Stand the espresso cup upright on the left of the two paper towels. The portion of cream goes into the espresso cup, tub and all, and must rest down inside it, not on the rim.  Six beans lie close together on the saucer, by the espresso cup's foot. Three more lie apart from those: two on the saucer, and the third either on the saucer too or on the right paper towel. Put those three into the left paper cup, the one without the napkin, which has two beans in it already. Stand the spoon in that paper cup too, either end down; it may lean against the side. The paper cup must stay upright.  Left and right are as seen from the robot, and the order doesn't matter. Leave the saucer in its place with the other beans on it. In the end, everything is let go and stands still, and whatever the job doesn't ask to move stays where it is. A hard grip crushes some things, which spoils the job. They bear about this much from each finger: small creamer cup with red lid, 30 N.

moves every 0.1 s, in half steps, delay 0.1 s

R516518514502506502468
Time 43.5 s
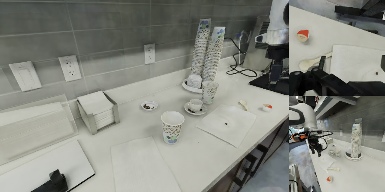C529 R631567384516598492438504422089e658456284

R532534528503514506468
R548552540505520507471
R559562549507524507481
R561566551507524507490
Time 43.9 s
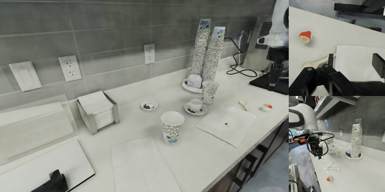C529 R635571387512599493433503426062e657456286

R559564551507522507500
R557562549505522505500
R553558550505520507500
R551554550505520507500
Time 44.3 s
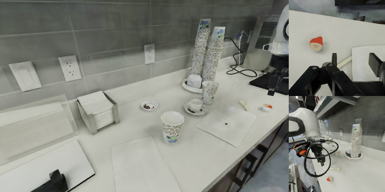C529 R643580393508600495424503435056e655455294

R549552550505518507500
R549548550505518505500
R547542548505516505500
R536532542504510503500
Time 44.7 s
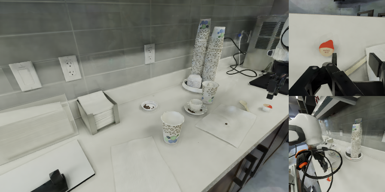C529 R649588398503600496418501443056e652455302

R533526538504508501500
R528522533502506502500
R526518531502506502500
R524516529
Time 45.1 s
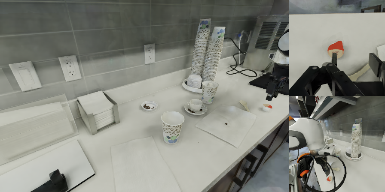C529 R653592401502600497415500447056e650455308

R522514527504504501500
R519514526
R521512523504504501500
R521512523
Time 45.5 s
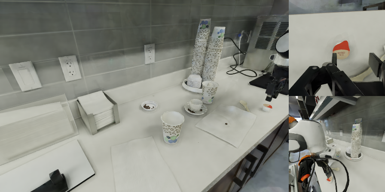C529 R655594403501600498414500450056e648455312

R519510522502502502500
R515506520
R513502519
R510500517
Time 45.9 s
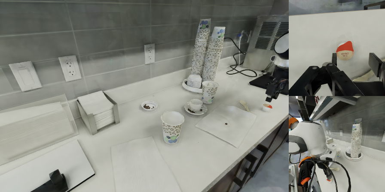C529 R657596404500600498413499451056e647456314

R508500515
R508500513
R508500511
R505500507
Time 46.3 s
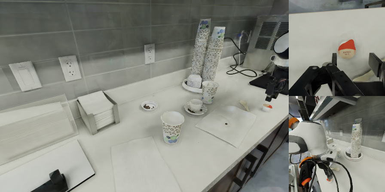C529 R657596405500600499413499451056e647456315

R503500504
hold
hold
hold
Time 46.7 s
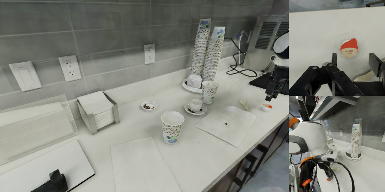C529 R658596406500600499413500451056e646456316

hold
R500518500
R500532500
R500534498
R499538496
R497536496
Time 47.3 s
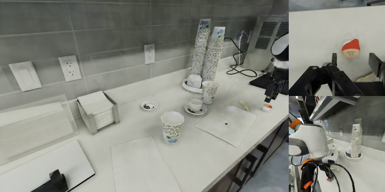C529 R658599406500600499413499451056e645457319

R496532497
R492528497
R491524495
R490522497
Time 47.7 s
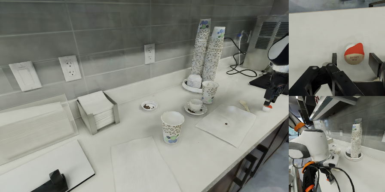C529 R659603406500600499413500451056e643458323

R490522497
R490520497
R492514497
R492508497
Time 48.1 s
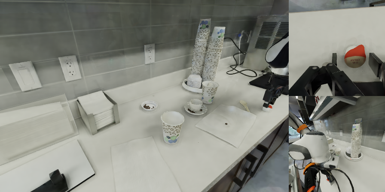C529 R659606406500600499413500451056e641459325

R492504497
R492502497
R492500497
R494500497
